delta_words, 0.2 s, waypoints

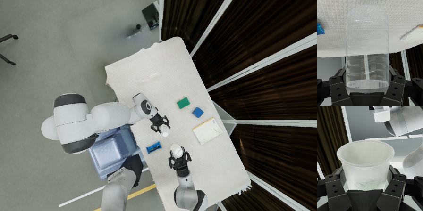R 107 834 -229, -27 -24 93, -95 -11 -30, 59. L 44 1017 -130, 57 39 -72, 80 -9 59, 56. Camera 1147, 0 100 5, 100 0 0

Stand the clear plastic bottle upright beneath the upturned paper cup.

R left 20 away 30 tipaway 2 ccw 1 tipright 5 open 1 L right 20 down 25 near 5 tipnear 5 ccw 2 tipleft 2 close 10
